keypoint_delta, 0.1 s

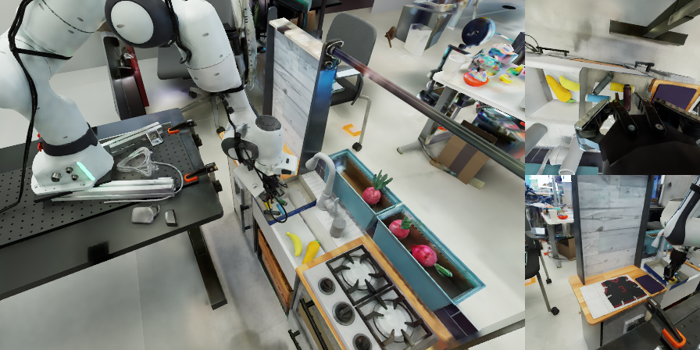R 26 794 618, 4 100 3, -56 -1 83, 34. Camera 811, 0 74 68, 100 0 0

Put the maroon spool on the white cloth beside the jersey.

R498493501501500506504500498
